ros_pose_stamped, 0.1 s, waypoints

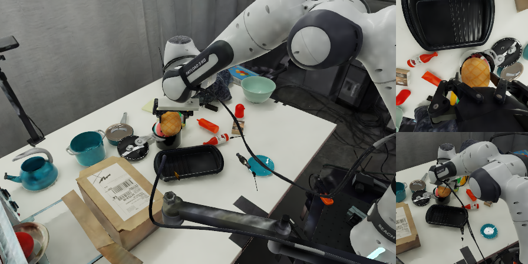R 744 39 108, 17 1 -99, 65 75 12, 88. Camera 109 588 747, 52 -57 -64, -74 -67 0
pose: {position: {x: 0.7442, y: 0.0386, z: 0.1080}, orientation: {x: 0.353, y: 0.932, z: 0.036, w: 0.079}}
gripper: {position: 0.0878}

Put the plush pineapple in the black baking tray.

pose: {position: {x: 0.7504, y: 0.0413, z: 0.1065}, orientation: {x: 0.361, y: 0.928, z: 0.043, w: 0.085}}
gripper: {position: 0.0873}
